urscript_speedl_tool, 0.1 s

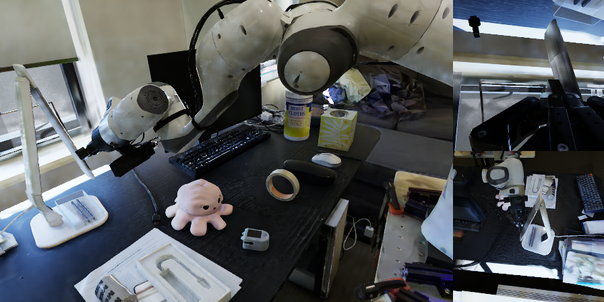R -420 339 713, -75 54 38, -45 2 -90, 0. Camera 496, -2 44 90, 100 5 0

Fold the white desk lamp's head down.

speedl(in_tool([0.010, -0.030, -0.010, -0.09, 0.02, -0.04]), a=5)
rq_move(254)
